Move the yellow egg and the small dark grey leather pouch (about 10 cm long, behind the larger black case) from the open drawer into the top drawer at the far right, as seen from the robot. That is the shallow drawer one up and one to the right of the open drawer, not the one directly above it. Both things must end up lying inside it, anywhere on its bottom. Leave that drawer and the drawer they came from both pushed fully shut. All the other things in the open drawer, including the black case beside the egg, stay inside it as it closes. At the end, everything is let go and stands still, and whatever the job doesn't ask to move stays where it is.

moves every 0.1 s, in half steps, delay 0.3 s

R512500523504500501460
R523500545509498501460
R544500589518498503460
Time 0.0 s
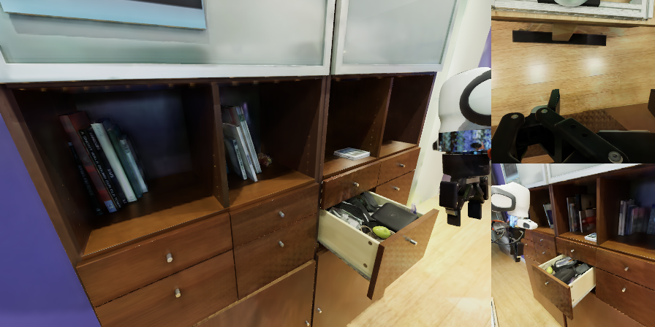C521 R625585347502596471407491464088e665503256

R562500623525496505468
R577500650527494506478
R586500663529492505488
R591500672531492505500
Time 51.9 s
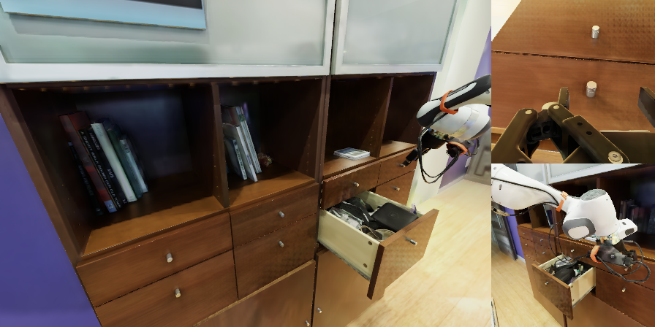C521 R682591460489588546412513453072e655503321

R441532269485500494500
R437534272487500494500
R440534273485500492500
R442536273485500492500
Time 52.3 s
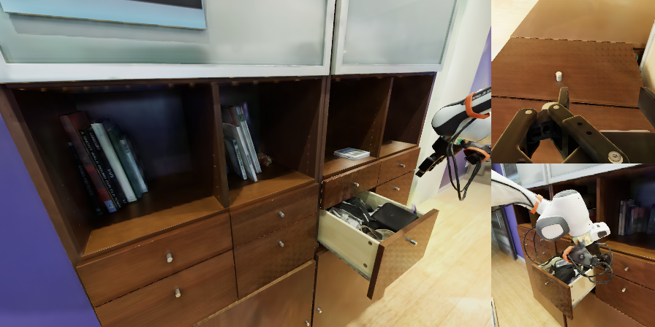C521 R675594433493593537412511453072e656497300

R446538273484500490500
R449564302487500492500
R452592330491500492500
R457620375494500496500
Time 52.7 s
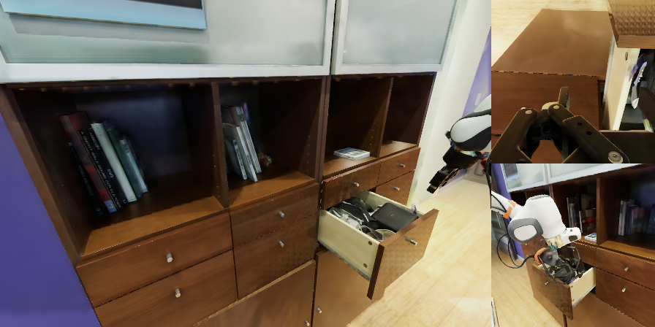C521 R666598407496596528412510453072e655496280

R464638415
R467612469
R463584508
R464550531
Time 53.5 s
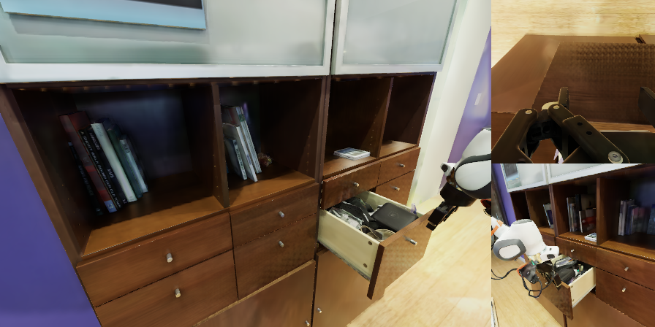C521 R653619392498597524412510454072e653496277

R441510602519496506500
R431510617522498510500
R426510628525498511500
R424510633525498511500
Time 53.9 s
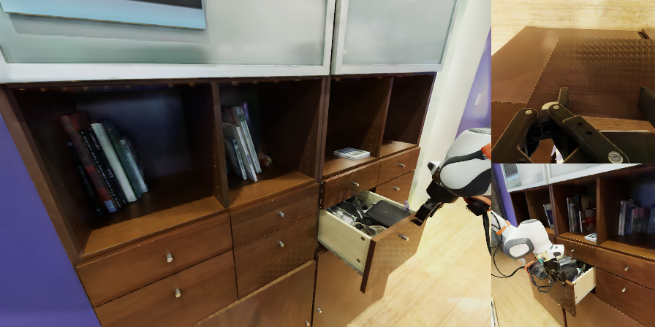C521 R648620401498596527413511452072e652495287

R424508633524496509500
R429508624523494507500
R436508614521494506500
R450508590518494504500
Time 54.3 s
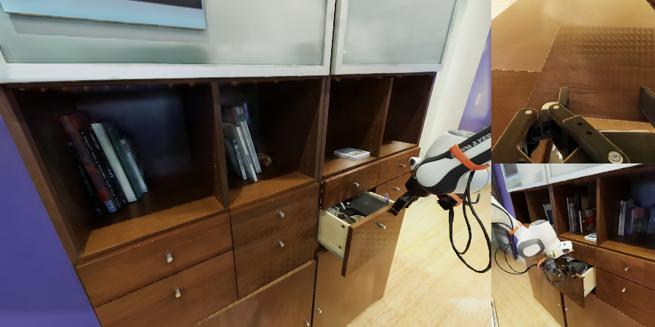C521 R638620419493592537412512454072e650497301

R462508569513494502500
R475508551509496501500
R482506540506496498500
R487504532506496498500
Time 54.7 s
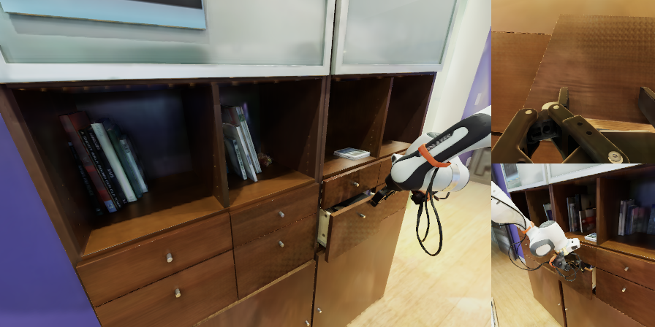C521 R629620434489589545412512454072e647499313

R489504529
R491504524
R494504519
R495504516
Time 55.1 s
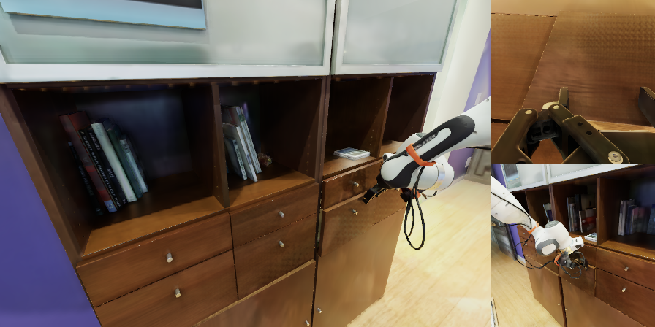C521 R626621439488588546412513453072e646501318

R497504511
R497502511
R497502511
R497502511
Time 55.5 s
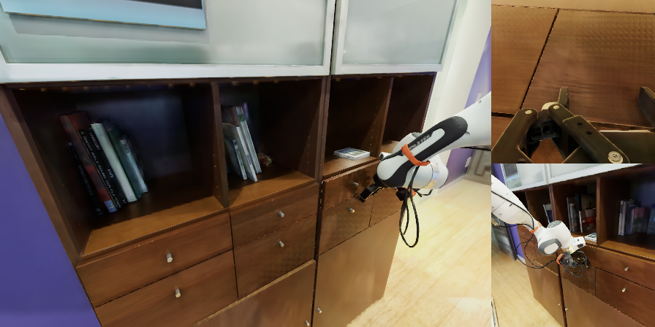C521 R625621442488588546413513453072e645502320

R497502511
R497502511
R497502511
R497502511
R497502511
R497502511
R497502511
R497502511
R497502511
R497502511
R509494489502500499515
R522488465502500499515
R542476429501500497512
R561468391
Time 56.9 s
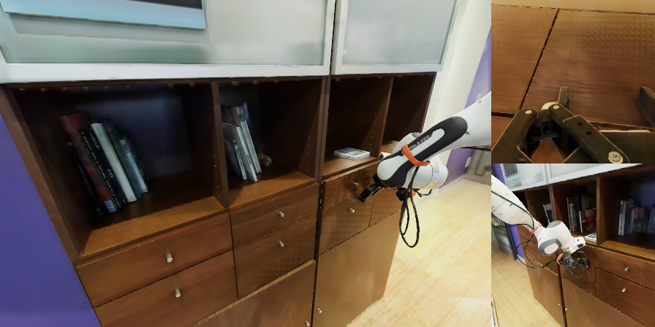C521 R625621442488588546413513453075e645502319

R570464374
R570462367
R553472392
R536484417
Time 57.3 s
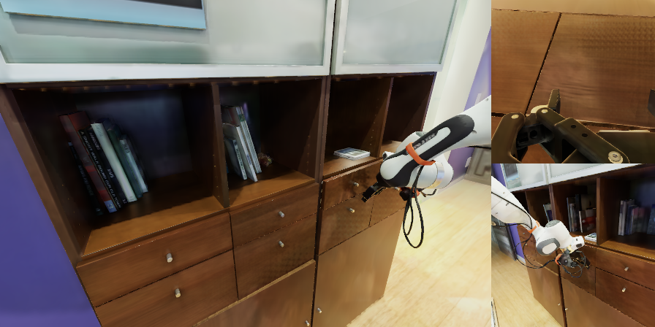C521 R629618437489588546412513454087e647500315

R524496437
R520502451
R518506458
R517504463
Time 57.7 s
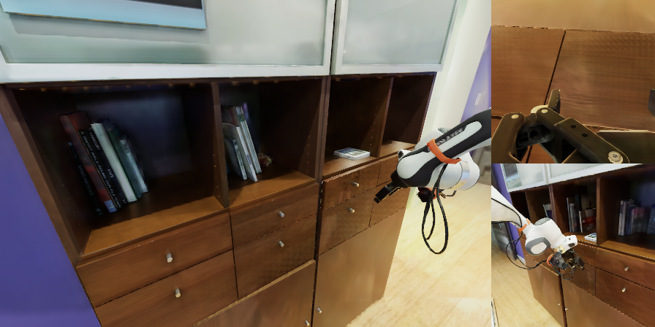C521 R633614428489587547412514455087e649497305

R517502467
R513498475
R508498485
R502498493
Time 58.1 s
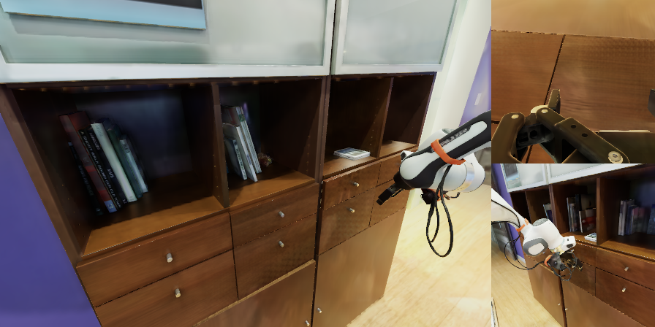C521 R634615425489588547412514454087e650497303

hold
R499502504
R500502506
R500502506
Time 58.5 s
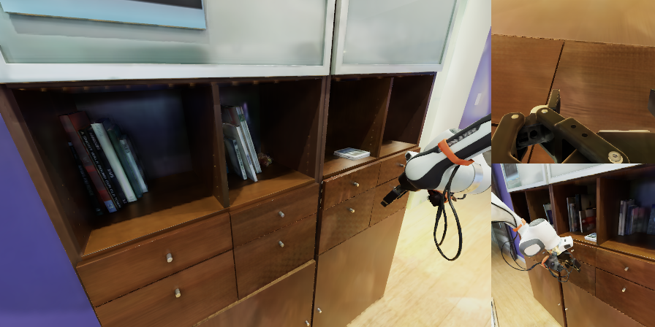C521 R635615422489588547413514453087e650496300

R500502506
R500502506
R500502506
R500502506
R498502507
R498502507
R499504504
R499504504
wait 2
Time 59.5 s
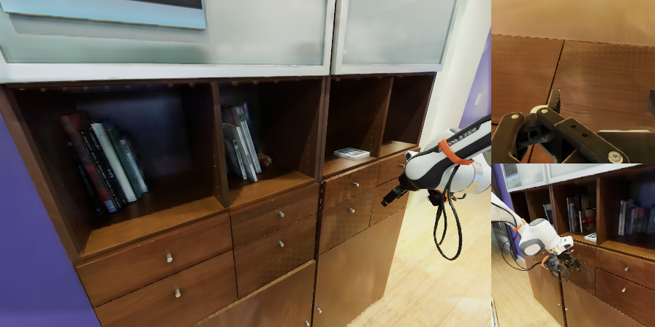C521 R635614423489588547413514453087e650496300

hold
hold
hold
hold
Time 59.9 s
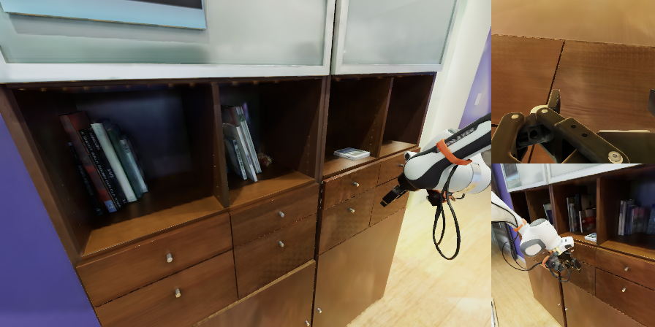C521 R635615423489588546413514453087e650496301

hold
hold
hold
hold
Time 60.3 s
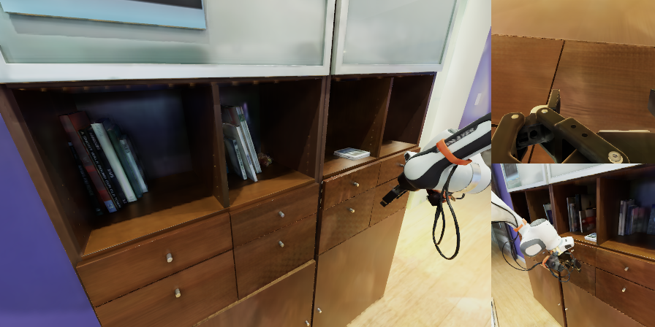C521 R635615423489588546413514453087e650496301

done
